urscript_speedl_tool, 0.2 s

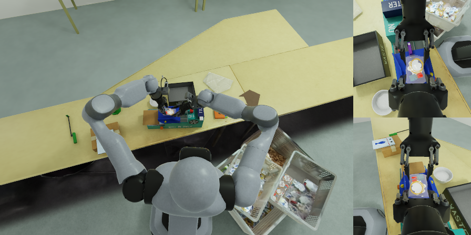R -31 1120 628, -69 72 9, 14 0 99, 58. L -72 1110 633, 27 96 -4, -14 -1 -99, 56. Camera 1249, 0 89 46, 100 0 0

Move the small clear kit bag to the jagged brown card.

speedl(in_tool([0.000, 0.000, 0.000, 0.00, -0.02, 0.00]), a=5) # right
rq_move(207) # right
speedl(in_tool([0.000, 0.000, 0.000, 0.00, 0.00, 0.00]), a=5) # left
rq_move(210) # left
